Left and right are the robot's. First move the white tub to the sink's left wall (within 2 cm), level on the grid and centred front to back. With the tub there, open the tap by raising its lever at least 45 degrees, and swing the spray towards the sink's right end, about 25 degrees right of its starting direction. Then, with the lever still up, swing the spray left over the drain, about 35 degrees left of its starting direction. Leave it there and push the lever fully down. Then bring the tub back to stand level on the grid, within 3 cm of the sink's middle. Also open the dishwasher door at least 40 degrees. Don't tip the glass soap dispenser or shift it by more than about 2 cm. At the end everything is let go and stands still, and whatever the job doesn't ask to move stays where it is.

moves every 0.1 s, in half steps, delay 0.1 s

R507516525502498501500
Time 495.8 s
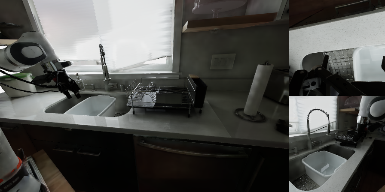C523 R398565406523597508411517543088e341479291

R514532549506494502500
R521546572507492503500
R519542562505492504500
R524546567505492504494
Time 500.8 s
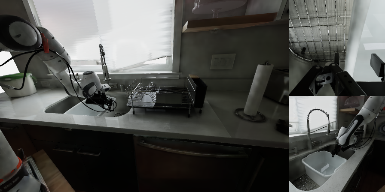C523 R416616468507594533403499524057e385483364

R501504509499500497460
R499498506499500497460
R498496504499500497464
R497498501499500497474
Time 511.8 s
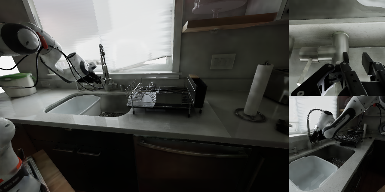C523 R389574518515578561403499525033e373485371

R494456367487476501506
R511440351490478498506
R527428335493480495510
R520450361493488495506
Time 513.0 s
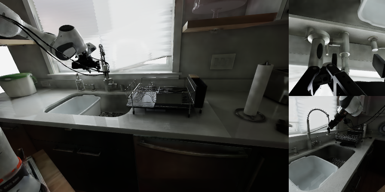C523 R405538477499577564400500497067e364469330

R608432511521486502507
R575458519514490504506
R540486517507494503500
R510508513
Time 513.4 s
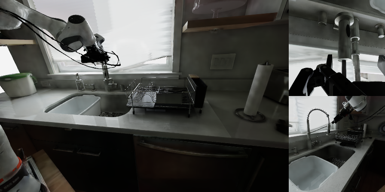C523 R421526476495569572400501492078e366469328

R495516507
R496516500
R500514496
R502512494
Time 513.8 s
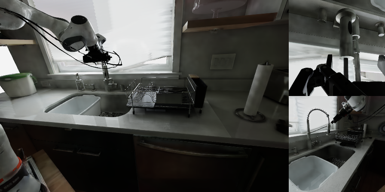C523 R421527478494569572400501490078e368469330

R502510494
R501506494
R498504495
R498504495
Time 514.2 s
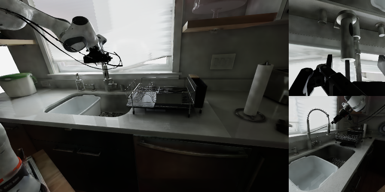C523 R421527478493569572400500491078e368469330

R498502495
R498502495
R498500495
R498500495
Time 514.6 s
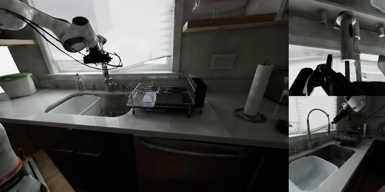C523 R421528477493569572400500491078e368469330

R499498497
R499498497
R499496497
R499496497
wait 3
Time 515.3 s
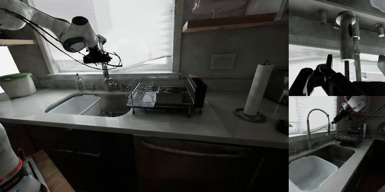C523 R421528477493569572400500491078e368469330

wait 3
R500522522
R499542543
R501560564
R509570582
R515572593
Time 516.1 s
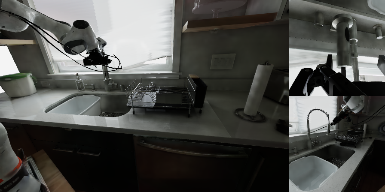C523 R419533480491570571401498489078e369469333

R518568601
R519546582
R520524561
R519504543503504497470
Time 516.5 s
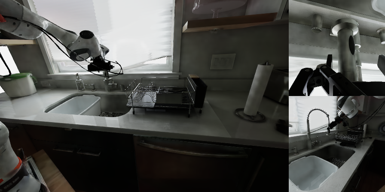C523 R419543489491571570401498489078e372471342

R517492531503504497470
R515490526503504497473
R514494523503504497483
R509500519503502499494
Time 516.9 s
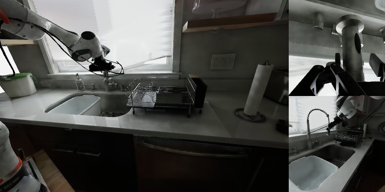C523 R420543491492570571401499490051e373472345

R506504516
R502504510
R502502505
R499498502
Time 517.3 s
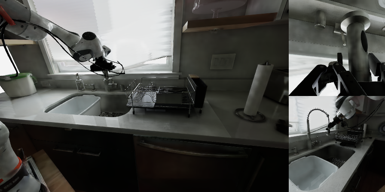C523 R421543493493570571400500490048e374473347

R499496497
R499496497
R500498496
R525498508503492499500
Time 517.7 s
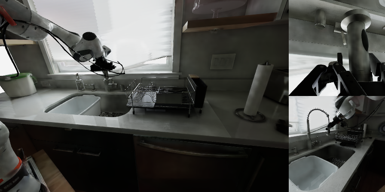C523 R421543494493570572400499491048e374473347

R551498524506486501500
R554500525506484501500
R565504536506482502500
R564504543506480502500
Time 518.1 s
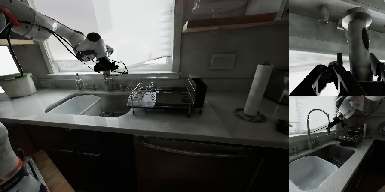C523 R426542496490567574401500487048e376474350

R559504545506480502500
R542504535504484502500
R533504534504486502500
R526504531504486502500
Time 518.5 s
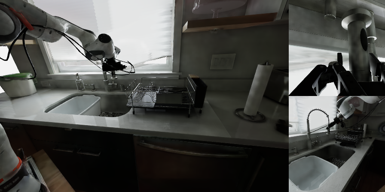C523 R434542501485565575402500480048e381477356

R522502529504486502500
R522502525504486502500
R521502522502488501500
R518502519501490503500
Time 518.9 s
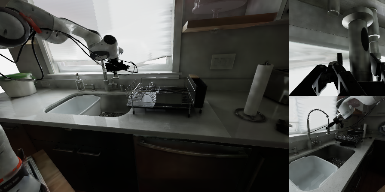C523 R437543505481563576403500476048e384480360

R517502516501490503500
R515502515501490503500
R514502513502490501500
R509502508500492500500
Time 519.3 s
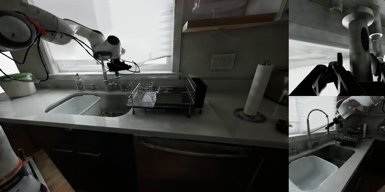C523 R439543507479562576404500473048e386482362

R507502505499492502500
R504502502499494502500
R503502499499494502500
R502502496
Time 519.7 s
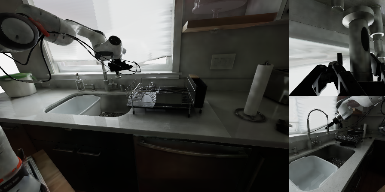C523 R440543508479561576404501472048e387483364

R502502496
R502502496
hold
hold
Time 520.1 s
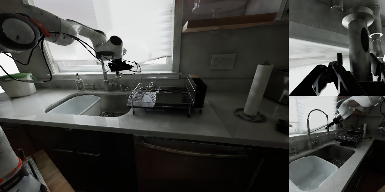C523 R440543508477561575404500470048e387483364

hold
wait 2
R482502477
R460502457
R446502442
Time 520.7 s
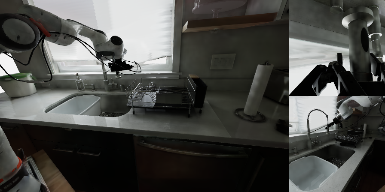C523 R439543508476561575405500470048e387483363

R425498431500504500500
R408494424
R405496427503506499500
R395498429
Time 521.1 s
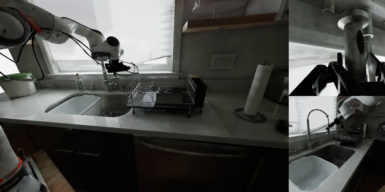C523 R433543502475560576405499470048e383479358

R391500430
R398502433
R396504438501504498500
R392504443502506496500
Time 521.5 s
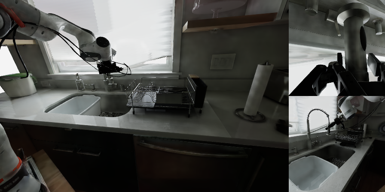C523 R420542496475559577405498470048e377474350

R400504449502506496500
R395504455500506496500
R398504459
R405504464501504498500
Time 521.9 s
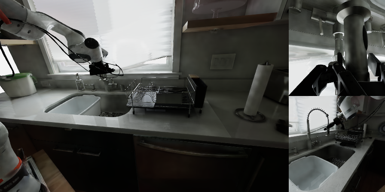C523 R407542493476558578404499471048e372472344

R429504468
R443504471499506497500
R452504475500506496500
R453504478500506496500
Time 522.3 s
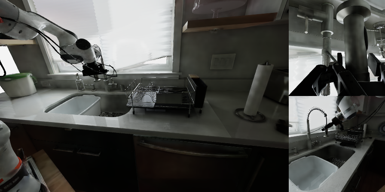C523 R397542492475557578404499471048e369471341

R452504480499506497500
R457504479
R463504480
R467502480499506497500
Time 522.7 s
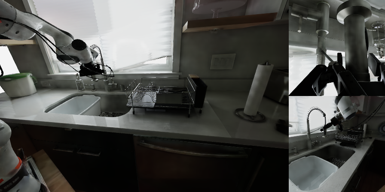C523 R392542492476557578404499471048e368470340

R468502478499506497500
R467502480498506499500
R470502479
R477502477498506499500
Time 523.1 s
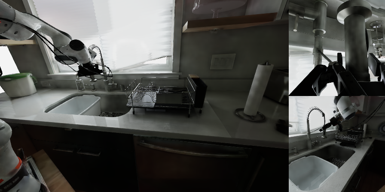C523 R389542493476557578404500471048e368470340

R483502478498506499500
R486502477498506499500
R486502477498506499500
R486502477498506499500
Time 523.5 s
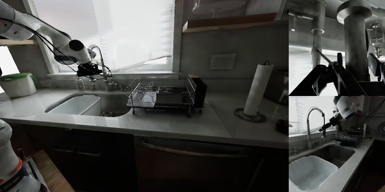C523 R388542493476557579404500471048e368470340

R486500477
R488500482
R494500489
R500500496
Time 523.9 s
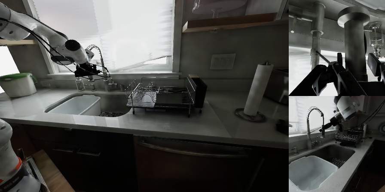C523 R387543490478558579404500473048e367470338

hold
R503502503
R502502505
R502502505
R507488488500500500523
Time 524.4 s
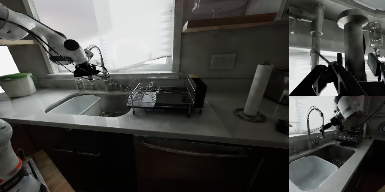C523 R386542489478558579404500474048e366470336

R513474469500500500523
R522452438501500498526
R528432410501498498516
R538442396502496501500
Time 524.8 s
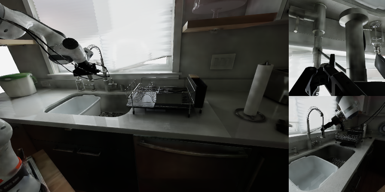C523 R388539486480557579403500475074e366469332

R542460390504492502500
R537484409504490502500
R540522441504488500478
R543550470507484499478
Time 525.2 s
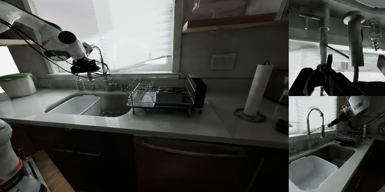C523 R395533473479555581403499476076e364468320

R551568491511484500481
R540556504511486500492
R540546534509488499485
R536534563510490498485
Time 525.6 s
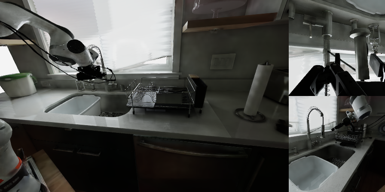C523 R402541469475552582404498472055e367468321

R541528587510490498485
R534518578508490497494
R536514589506492496489
R536506600506494496489
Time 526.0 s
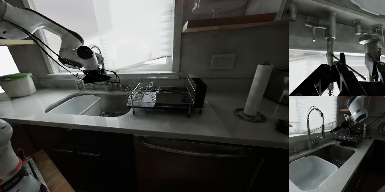C523 R406546476473551582405498470038e370469330

R535500613506494496492
R529498595506494496500
R531502600503494497490
R534504604503496499490
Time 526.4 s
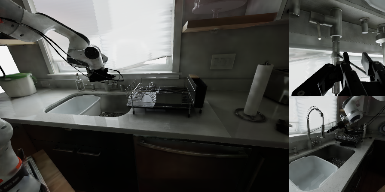C523 R409547487473551582405499469027e373471341

R537504613503496499492
R531504596
R532506598502496501489
R533508601500498500489
